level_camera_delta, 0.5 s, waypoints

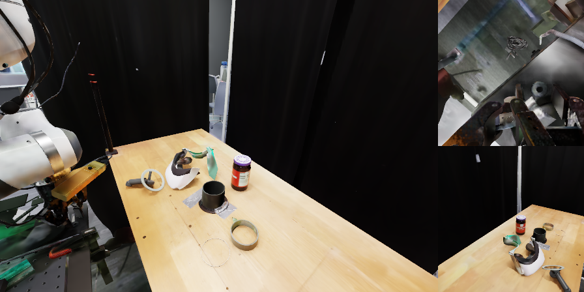R -428 476 391, 4 100 1, -14 2 -99, 37. Camera 480, 2 46 89, 100 -4 0

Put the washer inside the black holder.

R500505496498500500499
